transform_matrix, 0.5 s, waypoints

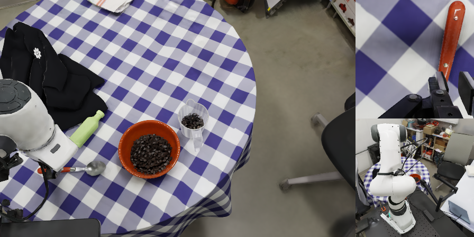R 338 -191 60, -1 10 -99, 99 14 0, 18. Camera 81 -487 822, 44 -2 -90, -6 -100 0
matrix: -0.138 0.990 -0.014 0.338 0.985 0.139 0.102 -0.191 0.103 0.000 -0.995 0.060; gripper: 0.018

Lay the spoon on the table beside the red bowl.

matrix: -0.017 1.000 -0.007 0.338 0.994 0.018 0.111 -0.185 0.111 -0.005 -0.994 0.046; gripper: 0.027
